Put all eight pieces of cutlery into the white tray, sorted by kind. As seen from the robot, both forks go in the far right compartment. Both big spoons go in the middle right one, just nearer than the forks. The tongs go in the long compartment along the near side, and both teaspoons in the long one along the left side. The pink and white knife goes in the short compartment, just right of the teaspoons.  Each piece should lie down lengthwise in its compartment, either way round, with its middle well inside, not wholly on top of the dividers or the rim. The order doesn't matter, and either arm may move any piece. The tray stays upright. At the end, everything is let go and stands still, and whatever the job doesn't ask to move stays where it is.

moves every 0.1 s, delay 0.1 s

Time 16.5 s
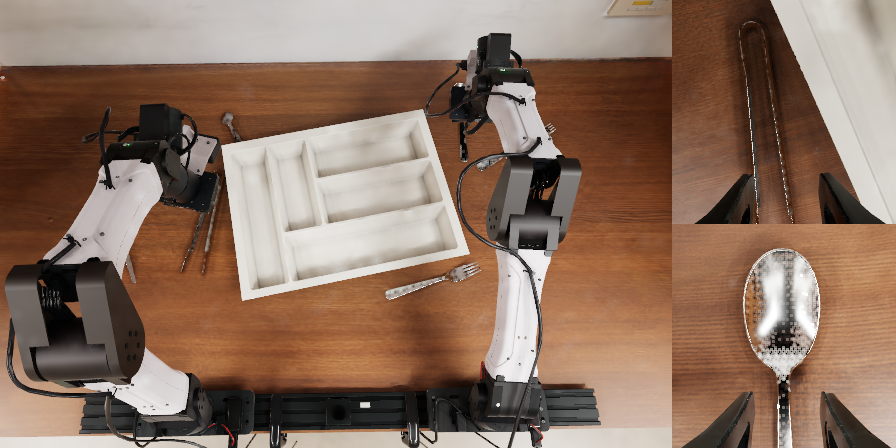C569 R570717398500590543600501497034 L438699338505597523598500479034

R500516494 L485506495500493500500
R500514494 L489506494499494500500
R500513494 L492506494499495500500
R500512494 L493506494499496500500
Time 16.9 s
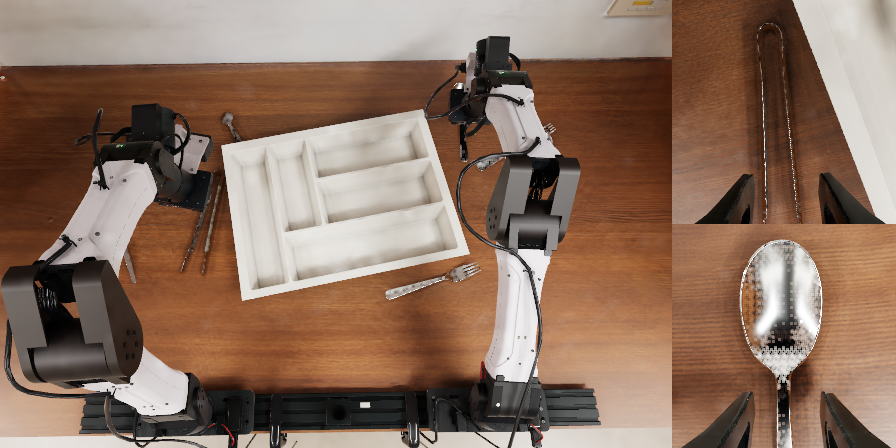C569 R570719398500590543600501497034 L436699339505597524598500482034

R500511494 L493506493499496501500
R500511494 L493506493499496501500
R500508495 L494503495499497501500
R500504498 L495499498
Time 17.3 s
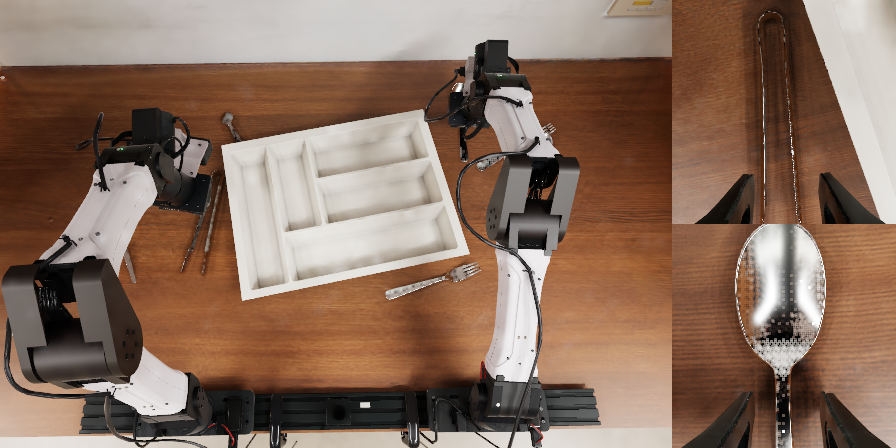C569 R570721397500591541600501497034 L435701337505597522599499484034

L496498500
L497498500
L498498500
L499498500
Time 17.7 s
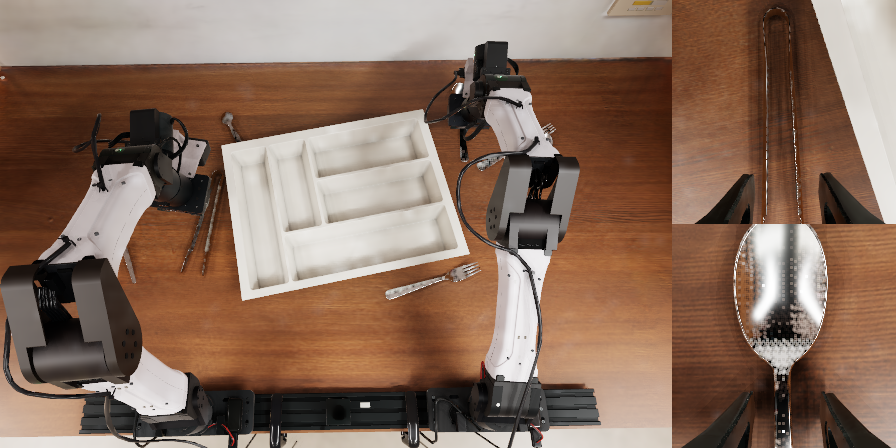C569 R570721397500591541600501498034 L435701337504597522599499485034

L499498500
L499497500
hold
hold
hold
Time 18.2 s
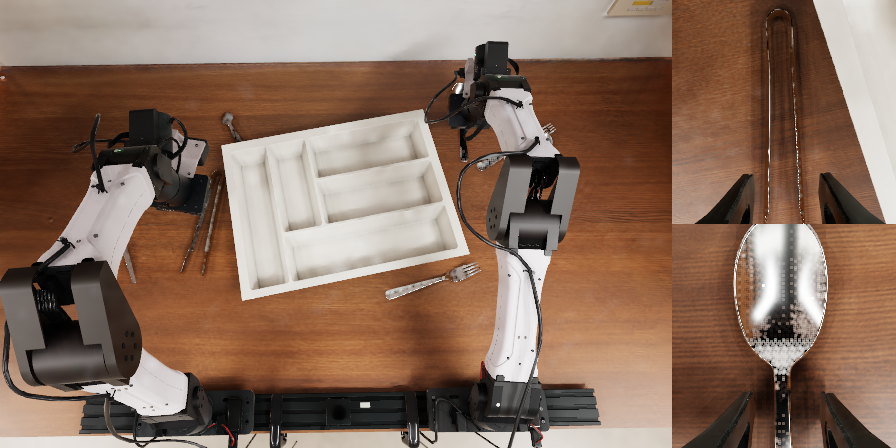C569 R570721397500591541600501498034 L434701337504597523599500485034

hold
R499500499500500500466
R499500499500500500466
R501500498499500499489
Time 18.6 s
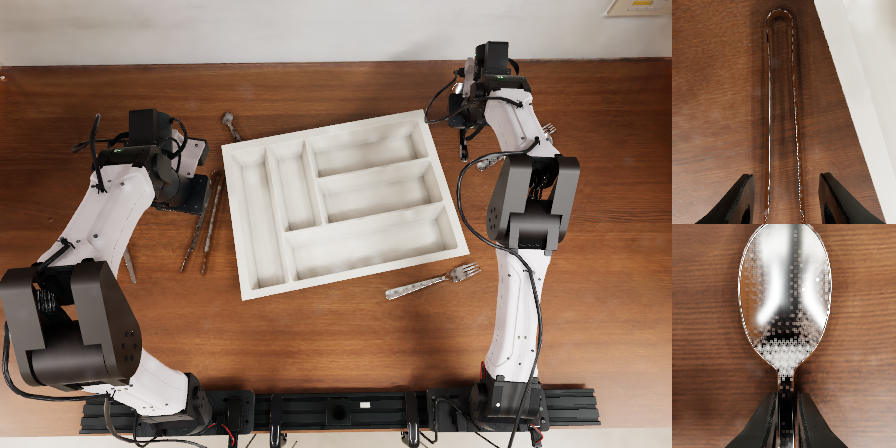C569 R570721397499591542600502499009 L434701337504597523599500486034

R501501498499500499492
R501500498499500499492
R501501498499500499492
R501501498
R501501498
R501501498
hold
R501489504502500499492 L500500500500500500520
R501478509505500499492 L500500500500500500520
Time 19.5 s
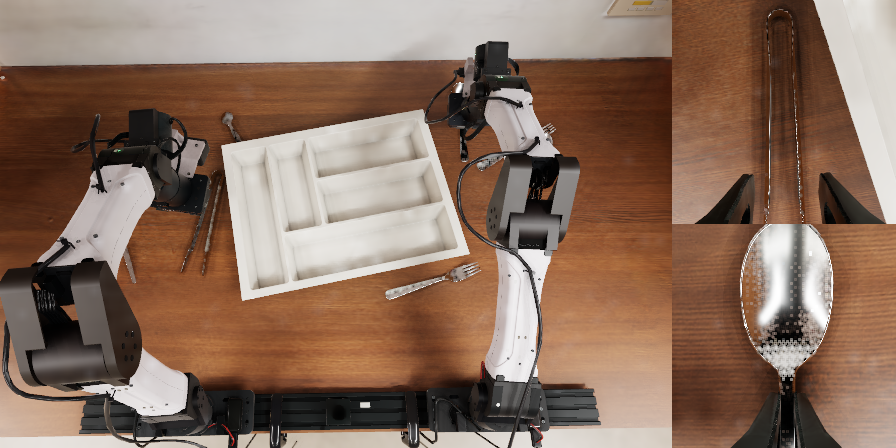C569 R570721397498591542600502499008 L434701337504597523599500486039

R501463511505505500492 L500500500500500500510
R501449512506509500492
R499443517509511501492
R494434519511515503492
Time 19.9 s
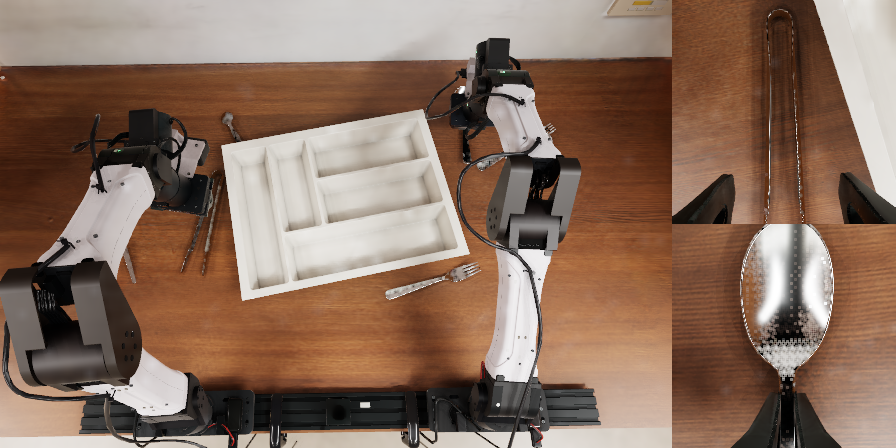C569 R571719395502593537600500495008 L434701337504597523599500486054

R490429513510520505492
R488435513511518504492
R478439508511519505492
R470440498509520505492
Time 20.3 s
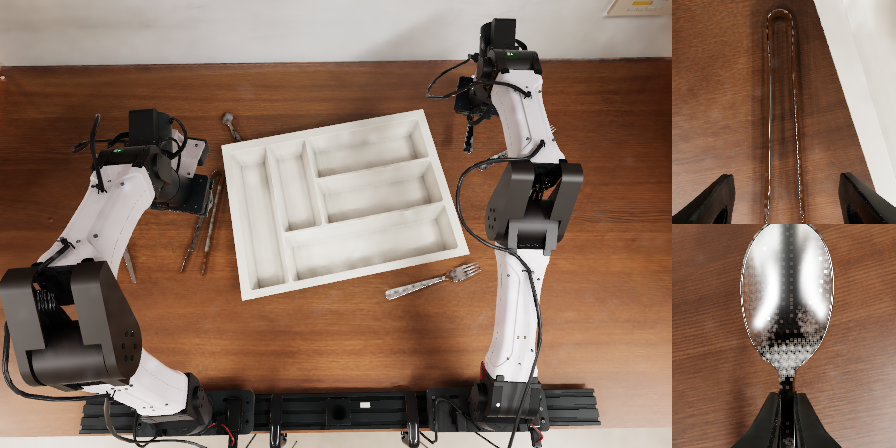C569 R573709395507593536598500480008 L434701337504597523599500486054

R472440501511518505492
R469434501514520504492
R467435495514522504492
R471444493512520504492
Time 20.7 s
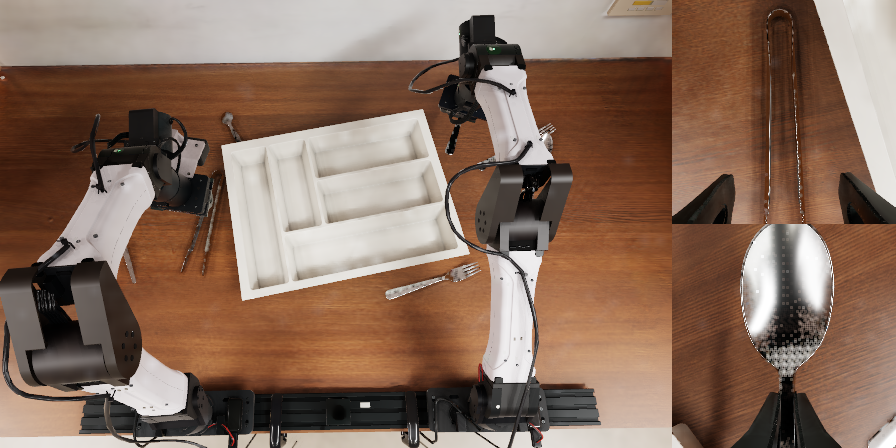C569 R565704389512594531592500462008 L434701337504597523599500486054

R468454488511521505492
R467462483510522505492
R471465486509520504492
R468464486511521504492
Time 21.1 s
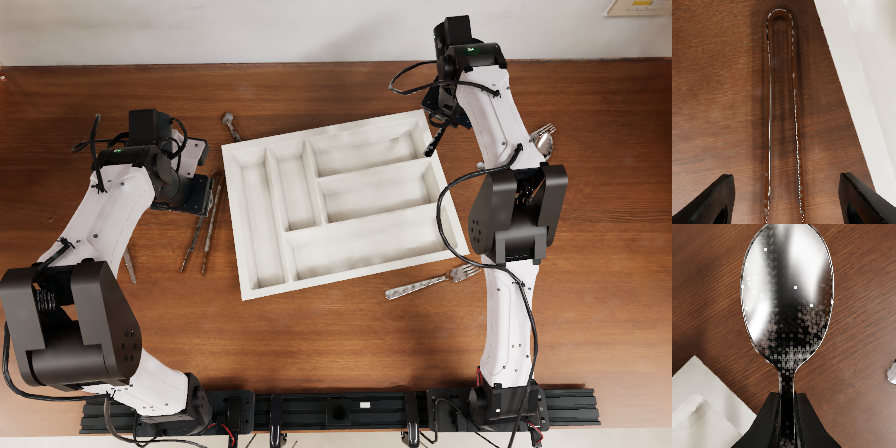C569 R557700382518594528584501446008 L434701337504597523599500486054

R467466483511523504492
R471467485510521504492
R469468484511522503492
R468471481511523503492
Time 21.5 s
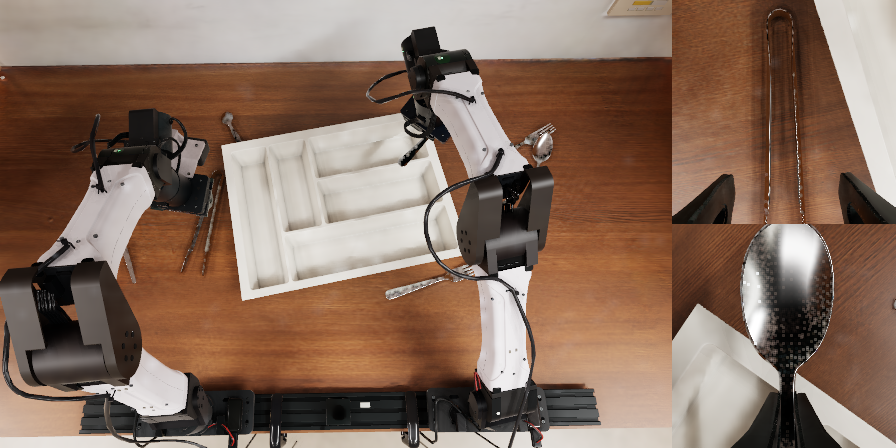C569 R549699375523594524573500431008 L434701337504597523599500486054

R471472483511521503492
R469473482511522503492 L500512499500499500500
R469475480511523502492 L500524498
R472475483512521502492 L500528495
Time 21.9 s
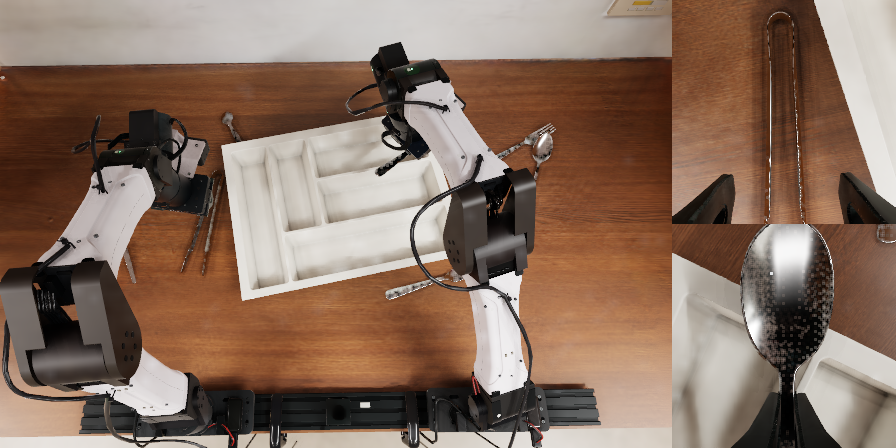C569 R542700367528594520561498421008 L434701338504597524599500486054

R470477483513522502492 L500532494497498499500
R471476483513522502492 L499534495497498499500
R472477484513521502492 L500536495496498499500
R478477492512516503492 L501532493495498499500
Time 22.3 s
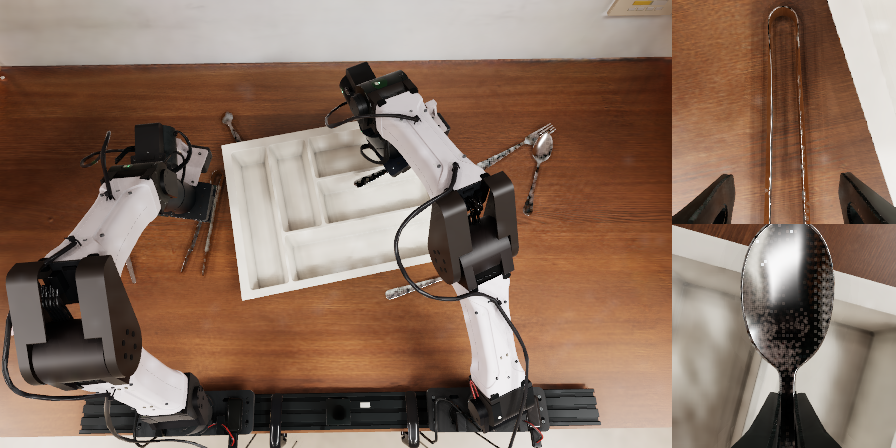C569 R534701357536592514543497410008 L434708338503596527599501486054

R481480494512514503492 L501529494495498499500
R484482496511512502492 L501526495496499499500
R483483495510511502492 L501527495495499499500
R482483495509509502492 L501526494495499499500
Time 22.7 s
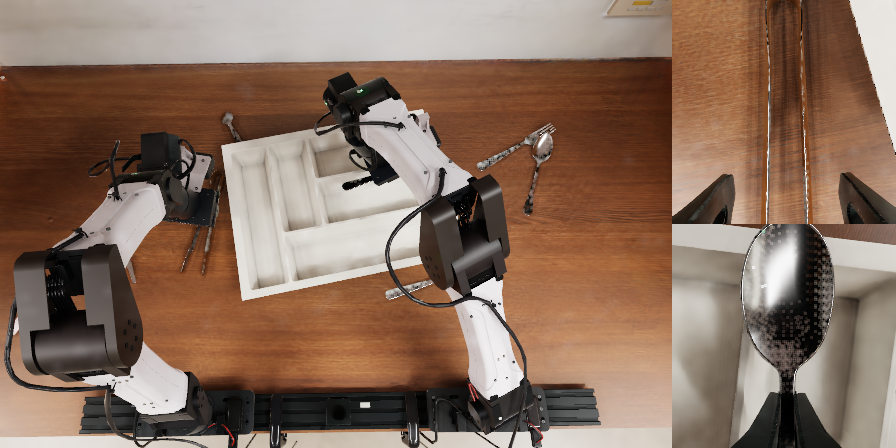C569 R530701353539591513531500405008 L434713337503596527599500487054

R483485497509508502492 L501523495496499499500
R484486499509507502492 L501522495496499499500
R485487499508507502492 L501521495495499499500
R485488499508506502492 L501522494495499499500
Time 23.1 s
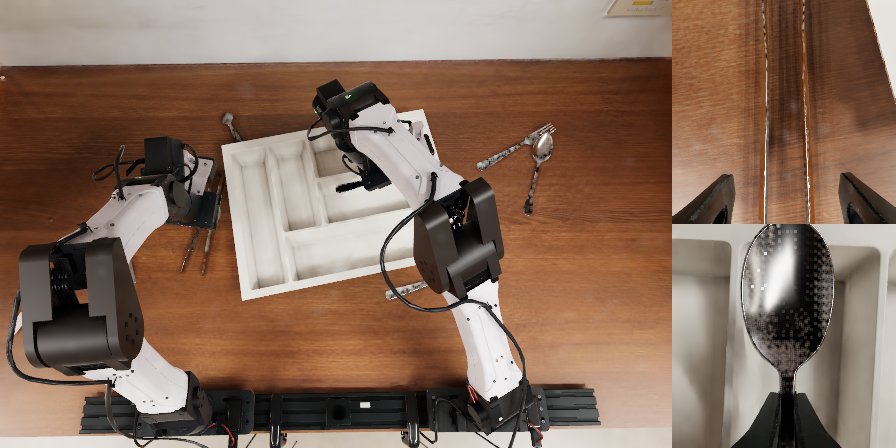C569 R528700350541590512525501403008 L434716337503596527599500487054

R484489500508506502492 L501522495496499499500
R486489502507504502492 L501519495496499499500
R488489503506503502492 L501517494495499499500
R489490505506502503492 L501515494496499499500
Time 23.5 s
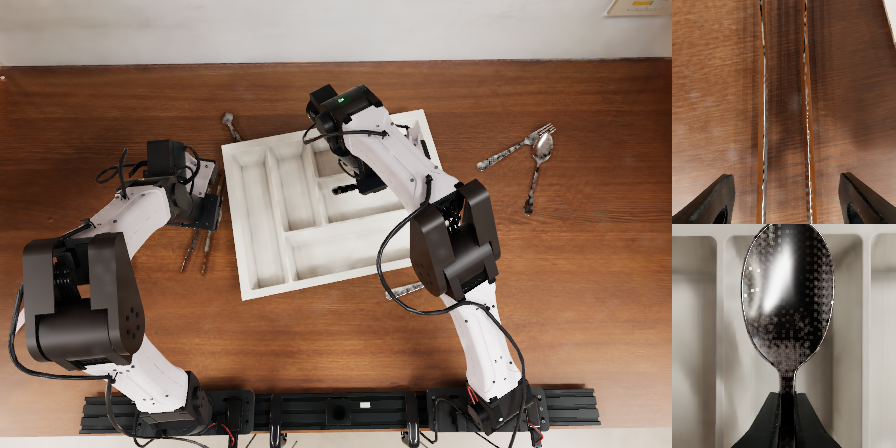C569 R526700348542590511521502402008 L434719337503596526599500487054

R489490507506501503492 L501514495496499499500
R489490507506501503492 L501514495496499499500
R489490507506501503492 L501514495496499499500
R489490507506501503492 L500511496497499499500
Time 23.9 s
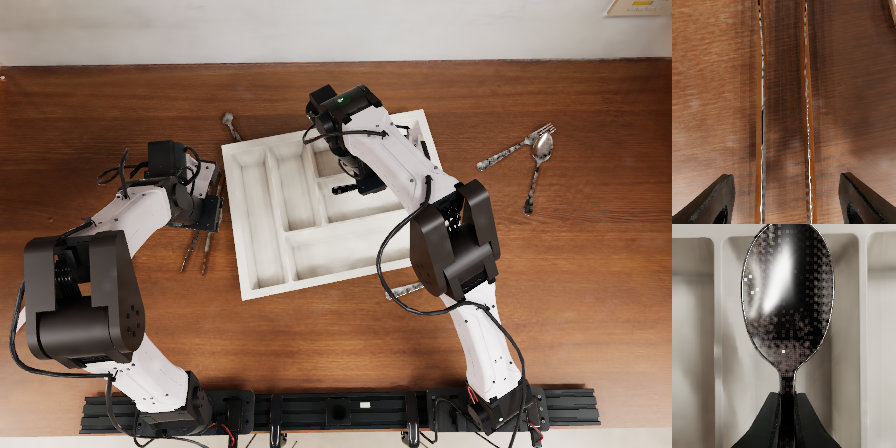C569 R526700348542590511520503402008 L434720337503597525599500487054

R492493505505500502492 L500506498
R496495503503500501492 L500503499
R499496502
R500497502
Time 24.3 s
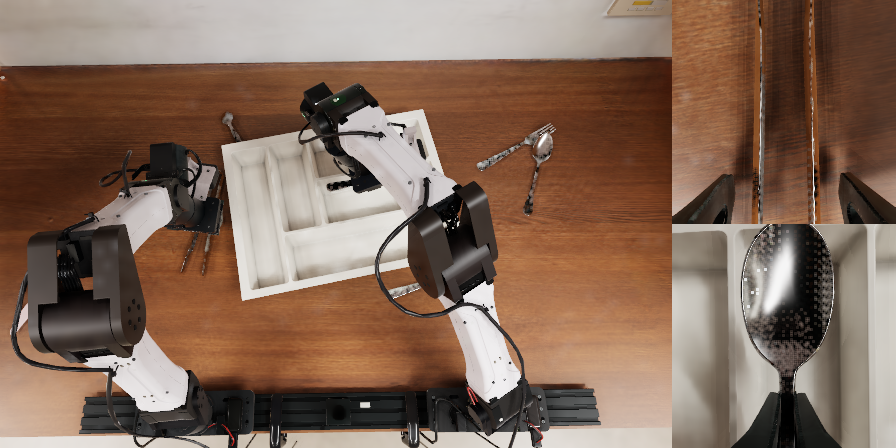C569 R524698349541590514519506402008 L434722336504597523599499487054

R499497502
R500498501
R500498501
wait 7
L500502500
L500504500
L500504500
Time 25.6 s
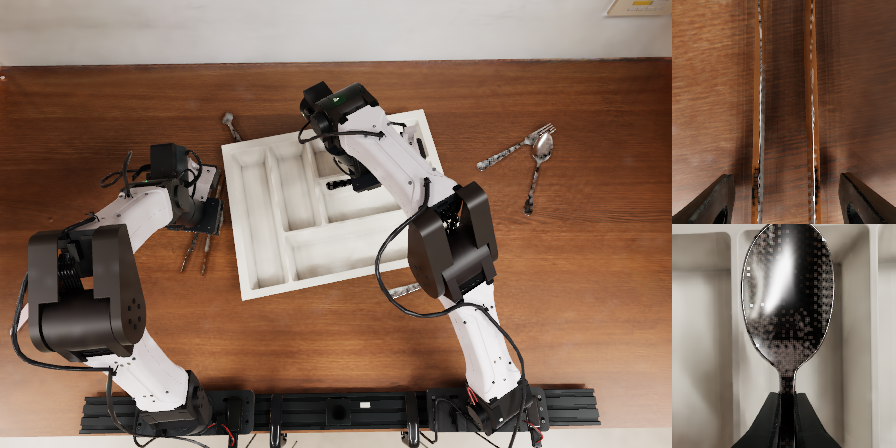C569 R524698349541590515519507402008 L434722336504597523599499488054

L500502499
L500502499
L500502499
L500502499
L500502499
L500502499
L500502499
L500502499
L500502499
L500502499
R502514502 L500502499
R503528504 L500502499
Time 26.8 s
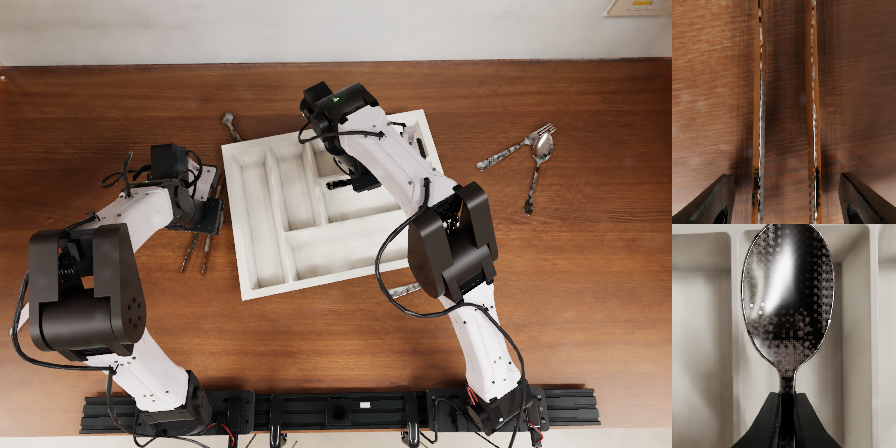C569 R523698350540590516519509402008 L434723336504597524599499488054

R507538500497499498492 L500502499
R510533495495498497493 L500502499
R509532494495498496492 L500502499
R509533493494499496492 L500502499
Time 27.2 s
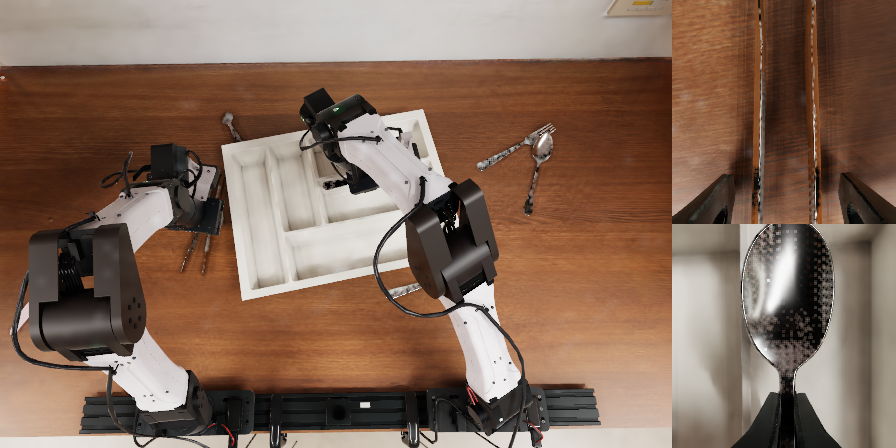C569 R522704352538590520520513403008 L434723336504597524599499488054

R509532494495499496492 L500502499
R509532493494500496492 L500502499
R510533492493500496492 L500502499
R510532492493500496492 L500502499
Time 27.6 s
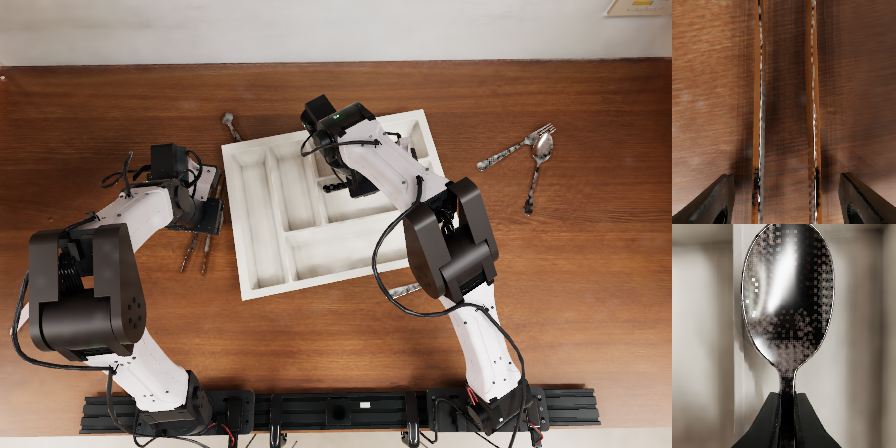C569 R522708353537590521520514403008 L434723336504597524599499488054

R511534491493500495493 L500502499
R511535490492500495492 L500502499
R511536490492500495492 L500502499
R511536490492500495492 L500502499
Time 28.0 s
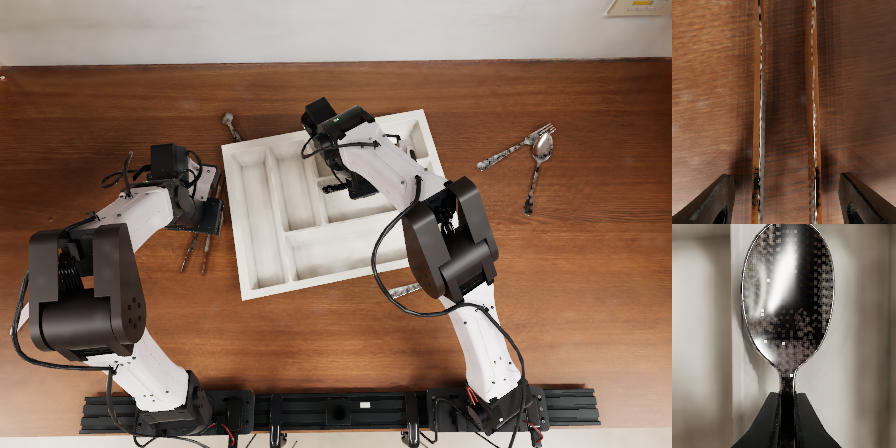C569 R521710353537590522520515403008 L434723336504597524599499488054

R512534490492500495492 L500502499
R512531489492500495493 L500502499
R512529490492500495492 L500502499
R511528490492500495492 L500502499
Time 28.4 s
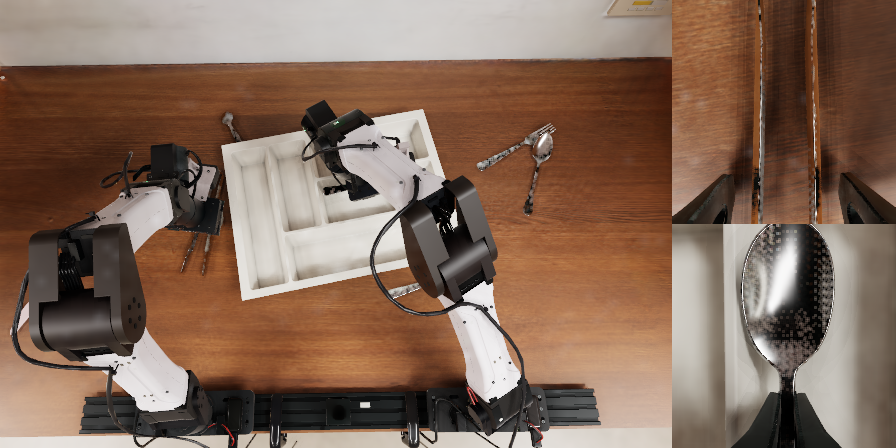C569 R521712353537590522520515403008 L434723336504597524599499488054

R511527491492500495492 L500502499
R511527491492500495492 L500502499
R510523492493500496492 L500502499
R507513494496500497492 L500502499
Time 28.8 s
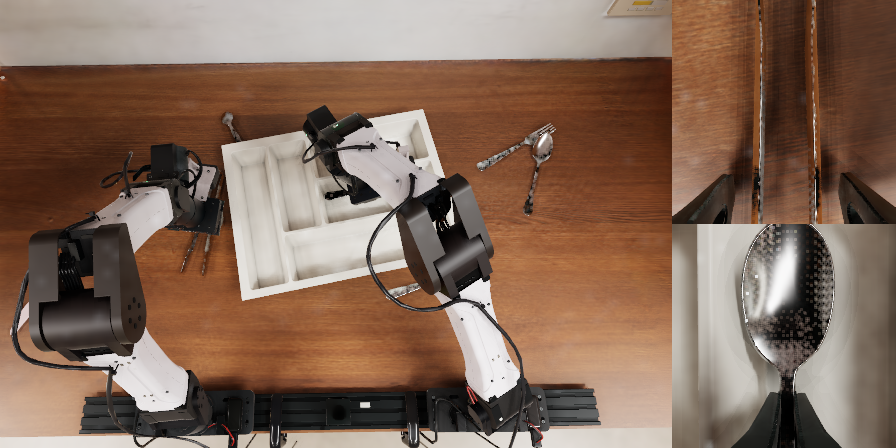C569 R523717352539590518520511403008 L434723336504597524599499488054

R503504497 L500502499
L500502499
L500502499
L500502499
L500502499
R499499500500500500514 L500502499499500500460
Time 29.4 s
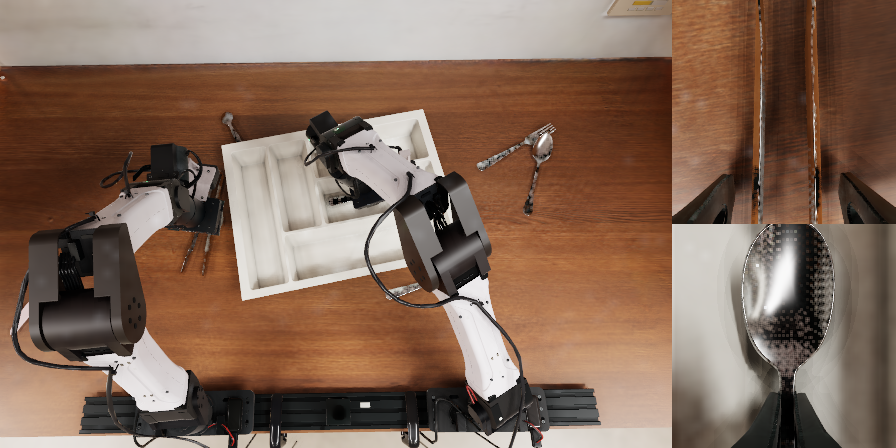C569 R524719351540590516521508402008 L434723336504597524599499488054

R499499500500500500512 L500502499499500500460
R499499501500500500509 L503502498499501499467
L507502498499501498485
L507501498499501498487
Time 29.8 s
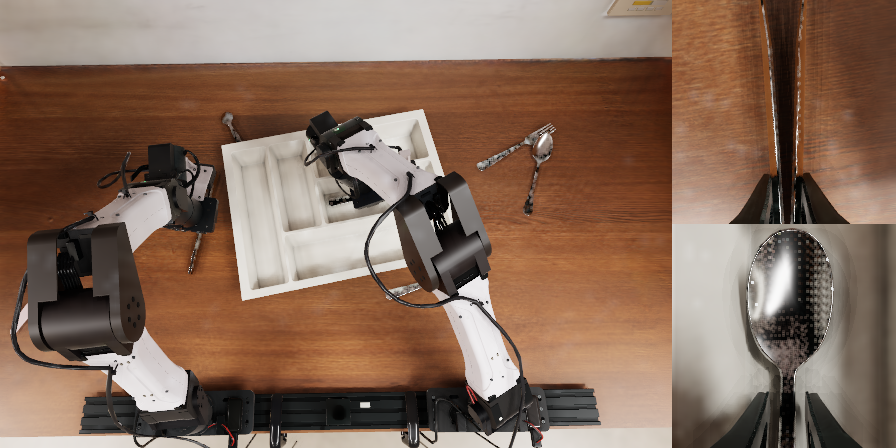C569 R525719351541590516521508402019 L432723337501597524599502489014

L506501498499501498487
L506501498499501498487
L506502498
R498500501 L505501498
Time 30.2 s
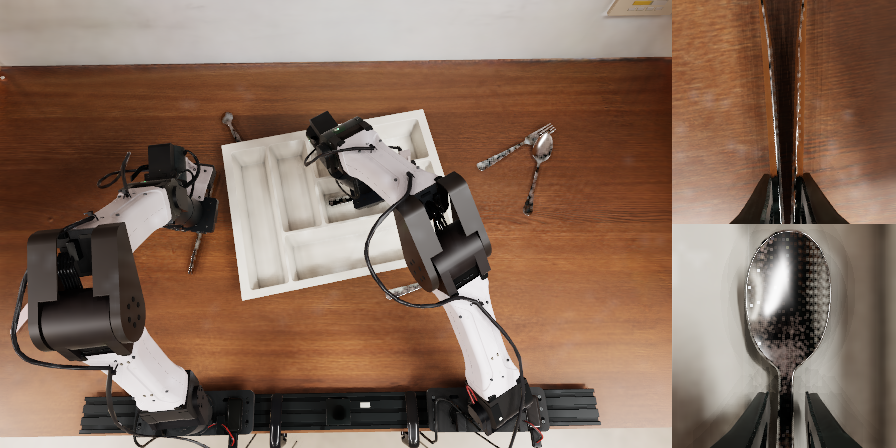C569 R525719351541590516521508402019 L432723337501597524599502489014

R498499501 L505501498
L505501499
L505501499
L505501499
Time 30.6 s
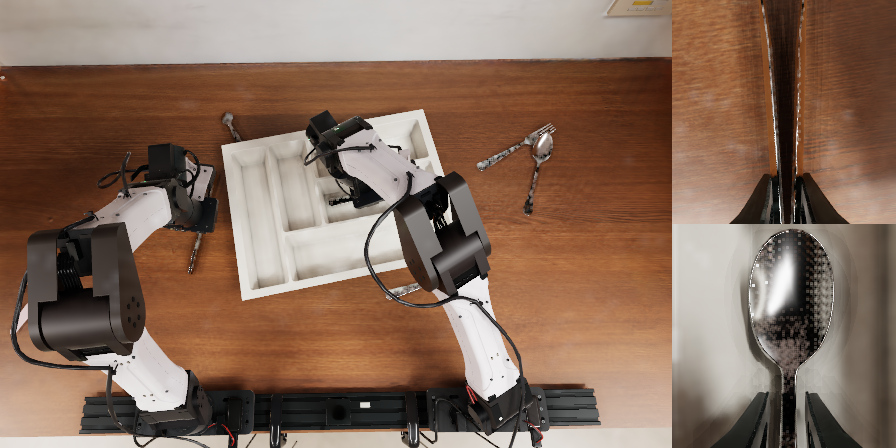C569 R524719351541590516521508402019 L432723337501597524599502489014

L505501499
L505501499
R497493504502500502500 L494498500
R494484509504500503500 L483496502
R493467511505498504500 L484475512504501499490
R493452510505497505500 L483455522509501502490
R503443508502492505500 L486434523510502505490
